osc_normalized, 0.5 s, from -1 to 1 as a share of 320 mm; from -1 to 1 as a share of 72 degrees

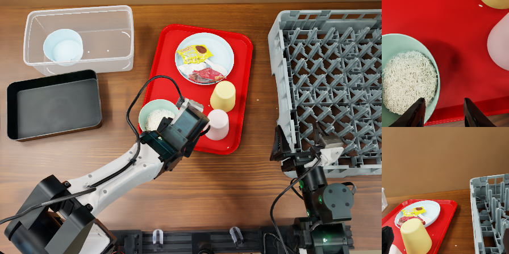R 243 -227 209, 99 13 -1, 12 -97 -20, 94. L 289 49 89, 53 -8 -85, -41 -89 -18, 33. Camera 17 27 914, 32 -1 -95, -3 -100 0

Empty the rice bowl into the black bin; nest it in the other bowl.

[0.000, 0.000, 0.000, 0.000, 0.000, 0.000, -1.00, 0.000, -0.003, -0.006, -0.001, 0.000, 0.000, 0.27]
